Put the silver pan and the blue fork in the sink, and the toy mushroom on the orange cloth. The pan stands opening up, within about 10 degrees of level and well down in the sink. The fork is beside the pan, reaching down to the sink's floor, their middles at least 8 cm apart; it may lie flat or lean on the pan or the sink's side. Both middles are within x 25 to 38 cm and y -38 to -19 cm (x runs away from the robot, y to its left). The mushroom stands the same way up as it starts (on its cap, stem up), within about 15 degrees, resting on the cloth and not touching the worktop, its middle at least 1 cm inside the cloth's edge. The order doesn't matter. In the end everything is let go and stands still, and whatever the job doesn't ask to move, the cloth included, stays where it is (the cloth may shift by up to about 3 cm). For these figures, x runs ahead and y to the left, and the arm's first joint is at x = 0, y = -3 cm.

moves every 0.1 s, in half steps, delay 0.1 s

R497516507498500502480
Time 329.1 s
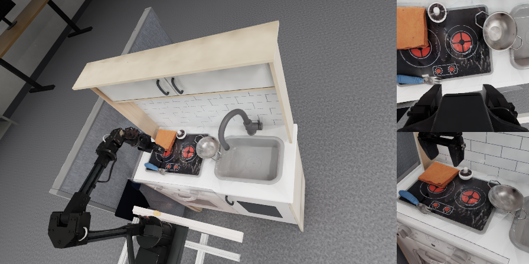C550 R392649348513598513408507538056

R496534522500500502480
R494554540499496504489
R493576556497494507500
R496600575490492508500
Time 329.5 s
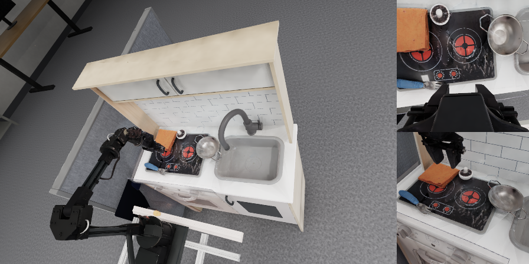C550 R392655352512598512407507536037

R495614587486490511500
R502600596485492513500
R509584598485494513500
R516548597490496510500
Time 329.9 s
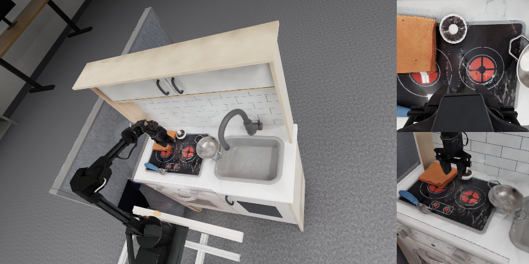C550 R391673369505600504404504528037

R519524589490498508500
R520506567495500505500
R516504544
R508506522
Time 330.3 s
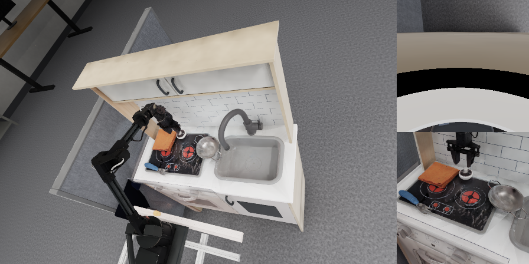C550 R393675385502600499403502525037

R506510509
R506510503
R503508505
R505510505
R506510503
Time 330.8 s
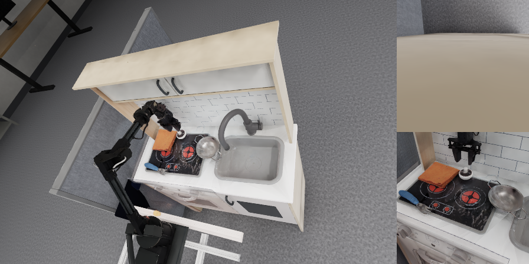C550 R394675386502600499403502525037

R504508503
R504504503
hold
hold
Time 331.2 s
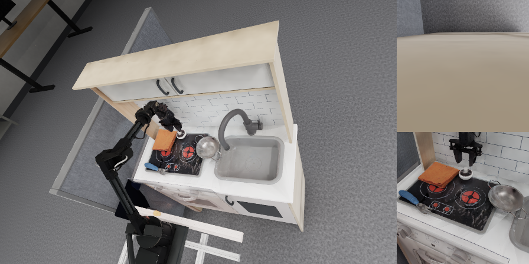C550 R394676387501600499403501526037

hold
R498514500
R494528499
R492536498500498500500
R492540498
R492532498
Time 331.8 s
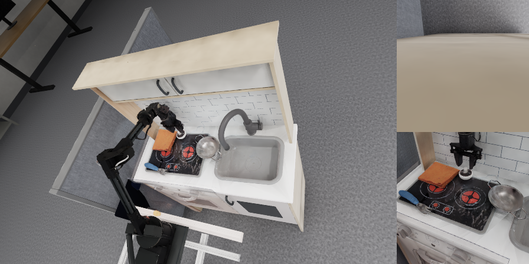C550 R395679387501600500403501526037

R492522498
R496512499500498500463
R494506499500498500463
R494504497500498502478
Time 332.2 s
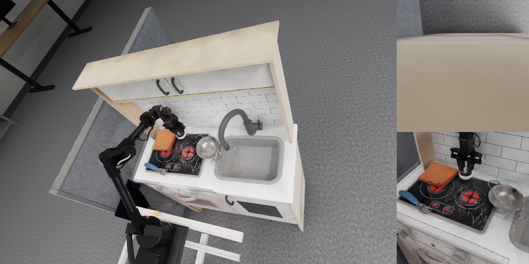C550 R395683387501600499403501526022

R494504497500498502487
R494504499500500500487
R494504499500500500487
R493486493
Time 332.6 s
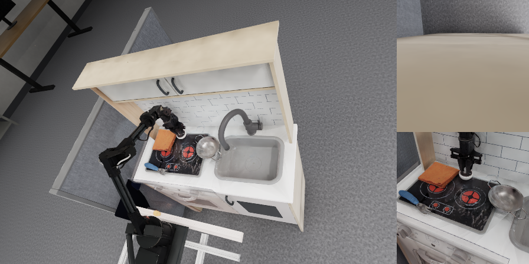C550 R395683387500600499403501525014

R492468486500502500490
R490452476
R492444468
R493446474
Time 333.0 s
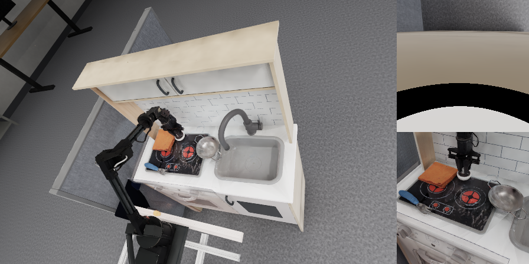C550 R393680384500600499403501525014

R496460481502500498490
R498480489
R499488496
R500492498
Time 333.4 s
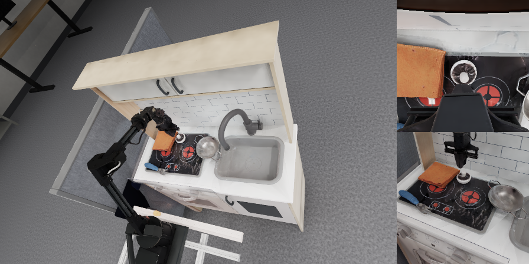C550 R392674381501600501403500524000

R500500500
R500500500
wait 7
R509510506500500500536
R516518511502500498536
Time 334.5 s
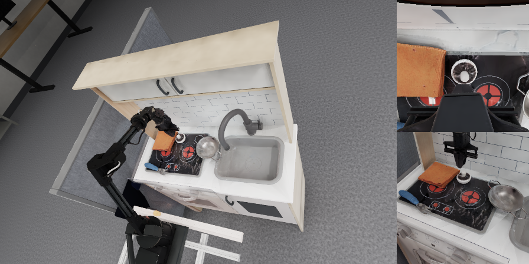C550 R392674380500600500403500525005

R516514511500500498525
R513512507496500499506
R511506508
R509504506
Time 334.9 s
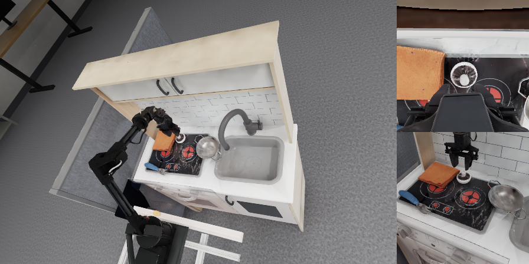C550 R393676381500600500403500525035

R507502503
R506504501
R506504501
R506502503
hold
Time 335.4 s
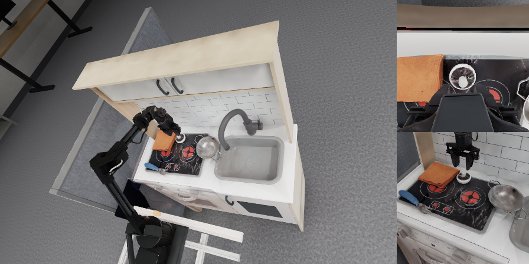C550 R393676382500600500403500526035

hold
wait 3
R498516498
R496532497
R495536495
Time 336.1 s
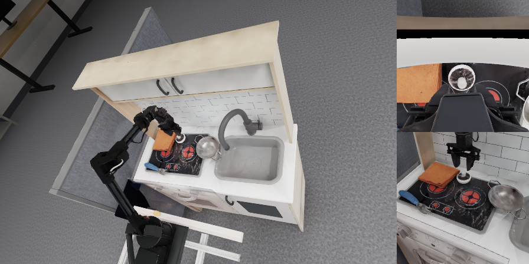C550 R394677382500600500403500526035

R493540497498498502500
R493530497
R493524497
R494512499500500502465
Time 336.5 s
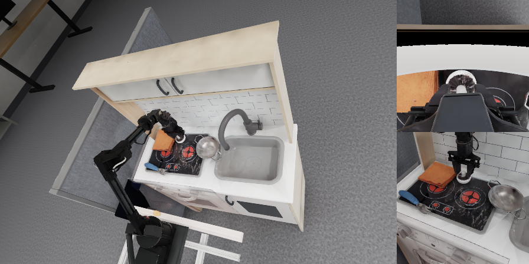C550 R394683382500600499403501526035

R496506497500500502465
R496502497500500500480
R496502499500498500486
R496504497500500500486
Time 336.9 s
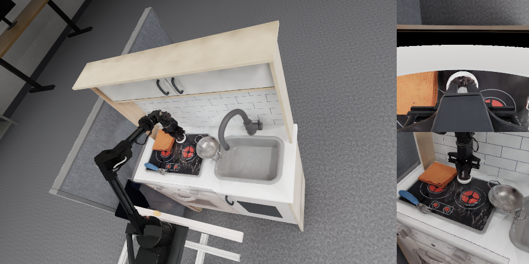C550 R394684382500600499403501525015

R496502497500500500486
R496486497
R493468495
R492456486
R495444485502500498490
R496450489
R496462491
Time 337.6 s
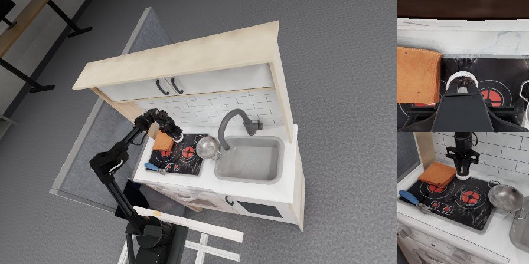C550 R393679380501600500403501525015

R497480493
R496490497
R496492497
R496494497
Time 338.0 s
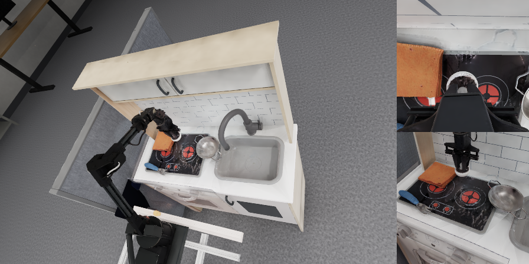C550 R393675380501600501403500525015

R499494496
R498494498
R498494500
hold
hold
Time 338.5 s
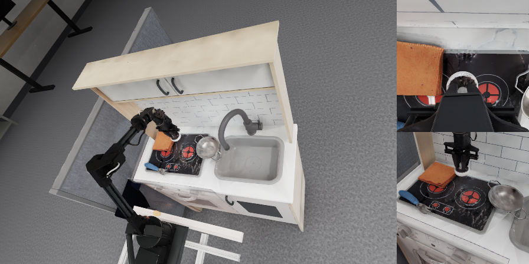C550 R393674379501600501403500525015

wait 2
R492504500
R481506502502500498490
R455508501
R429506496
R417506506
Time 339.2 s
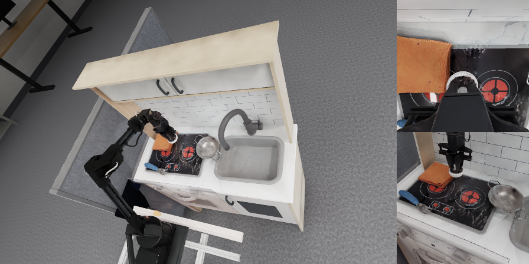C550 R387675378500600499404501526015

R411504517498496500490
R430514527
R451522531504498501490
R477538512
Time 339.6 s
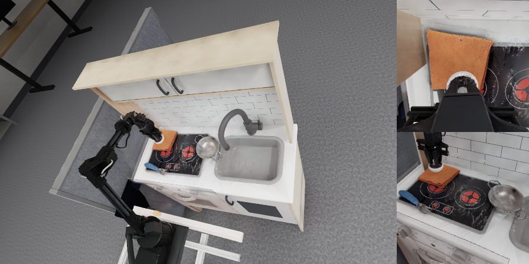C550 R371675382500600501403500524015

R494542501496500501490
R500534500
R502528500
R502514502
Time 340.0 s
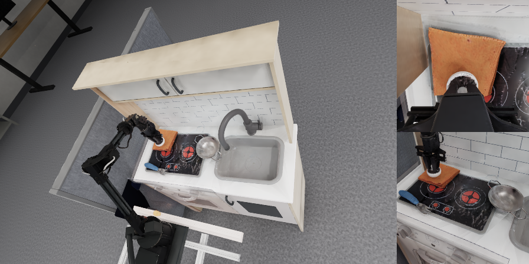C550 R369680382501600498403501524015

R502508502
R504508503
R504508503
R502508502
R502508500
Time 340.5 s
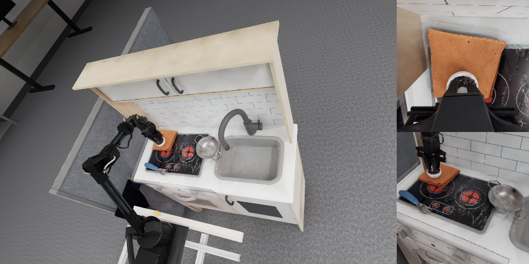C550 R369681382501600499403501524015

hold
hold
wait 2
R500500500500500500518
R500500500500500500518
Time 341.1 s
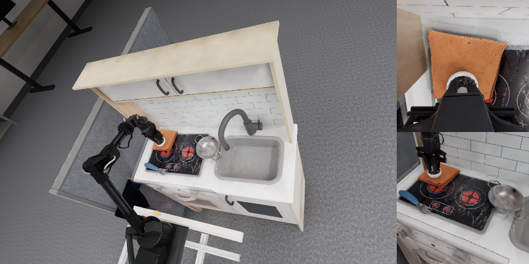C550 R369681383501600499403501524016

R500500500500502500513
hold
hold
hold
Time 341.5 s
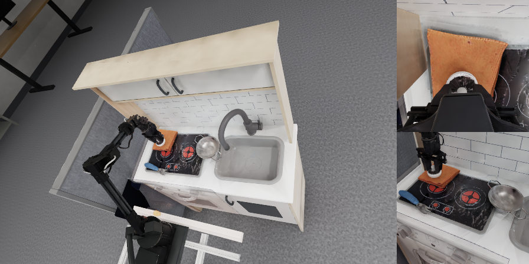C550 R369682382501600499403501524031

hold
R501476504504500501500
R503456507
R501458494
R498464481500500498500
R489474463500480498500
R482482448502460500500
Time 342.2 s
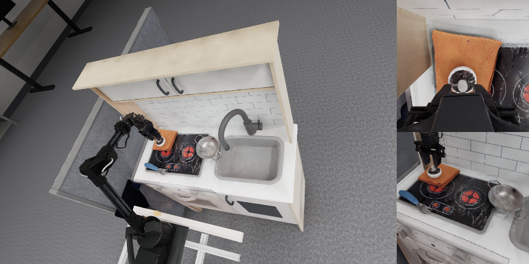C550 R369676381500600501403500524031

R477486442502438500509
R475488448502424500509
R477494453502422500505
R480498455502420500500
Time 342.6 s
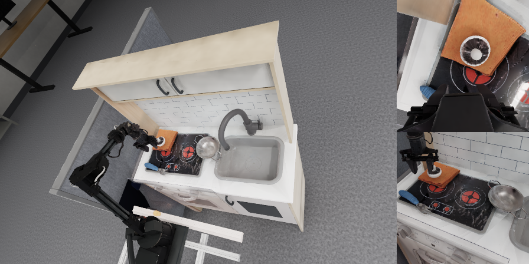C550 R366675369501600499403500477039

R476502459502420500500
R475506460502422500500
R469514461502426500500
R466518465502434500500
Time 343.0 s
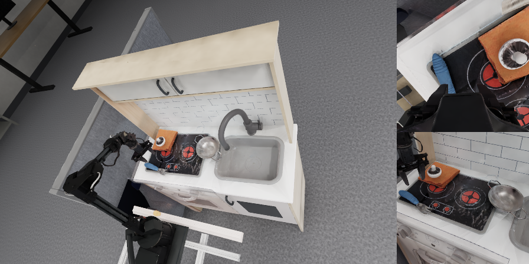C550 R362677361501600499432500427040

R470516474502454500500
R477512481500476500500
R487502491500488500500
R493498497
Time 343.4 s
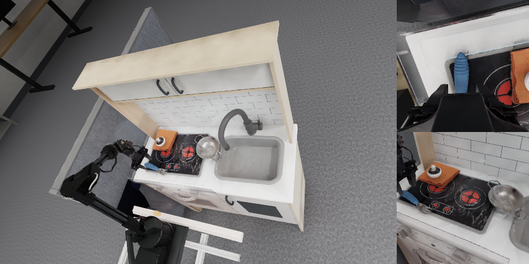C550 R357680356501600499454500411040

hold
hold
hold
hold
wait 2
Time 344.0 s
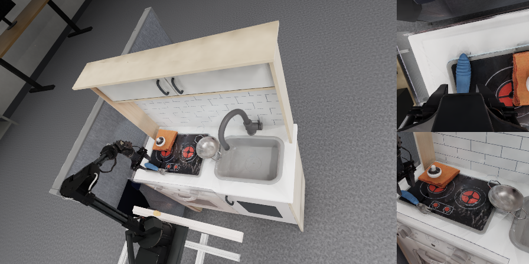C550 R357680356501600499456500410040

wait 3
R506518499500504500500
R511538496496510499500
R509546498496508499500
R507548497
R505538497
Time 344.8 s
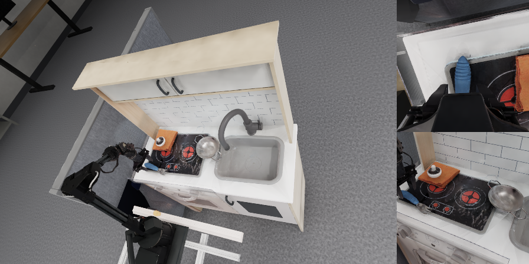C550 R357685356501600501456501410040

R502526498
R502516500498504502460
R502510498498502500460
R502508498500502500475
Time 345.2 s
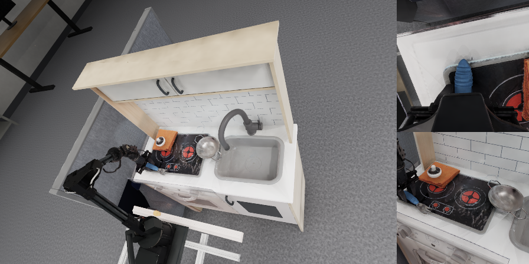C550 R357689356501600500455500411023

R502508498498502500480
R504506501498502500480
R504506501500502500480
R503486505
R504468509504502499490
R504448509
R505436505
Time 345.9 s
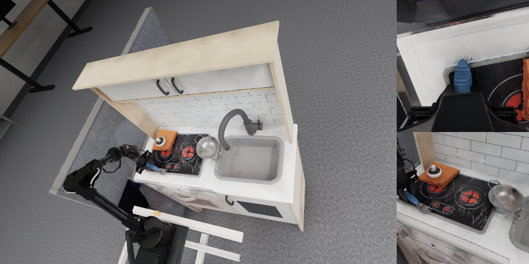C550 R357687356501600500455500411022

R503442505
R500456508
R501474504
R501484506
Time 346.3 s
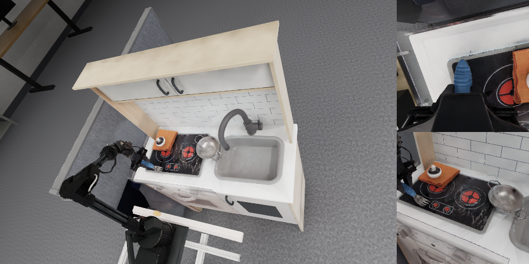C550 R357680356500600500454500411022

R501490504
R502492502
R501490504
R501490504
R502492502
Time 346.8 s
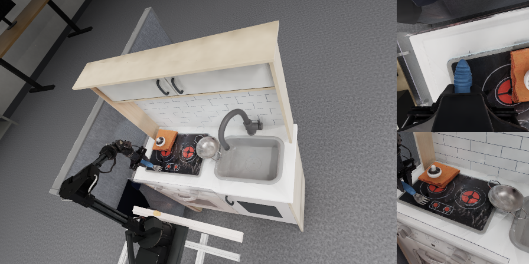C550 R357679356500600500454500411022

R502496502
hold
hold
hold
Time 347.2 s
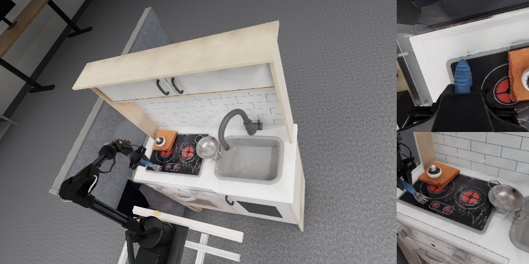C550 R357678356500600501454501411022

hold
R513502494
R527506487
R557502481500508500490
R581504469498514502490
R613500463500522502490
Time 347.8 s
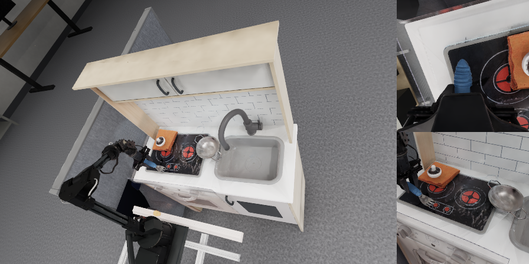C550 R362678354500600500451500413022

R630498462502530500490
R639496458502538500490
R641498456500540500490
R643500459498544500490
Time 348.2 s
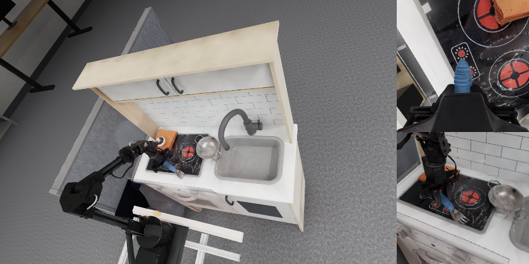C550 R387677347500600499437499422022

R643504459496546501490
R643504455498548502490
R642506452500548500490
R640508452498546502490
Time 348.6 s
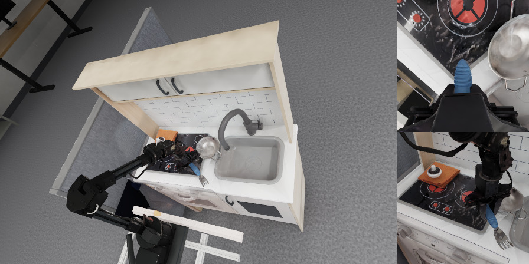C550 R419676339501600501414501449022

R641508456498546502490
R641512477498546502490
R640514493498546502490
R633522526498540502490
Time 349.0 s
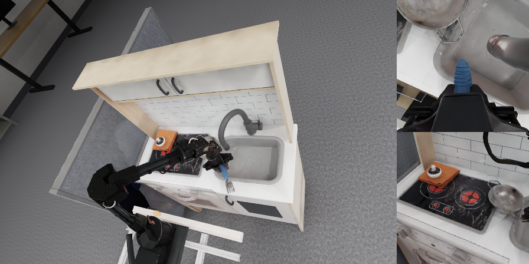C550 R447675334501600501402501480022

R625530551498534502490
R596550564498524502490
R568568570498516502490
R539586552500512502490
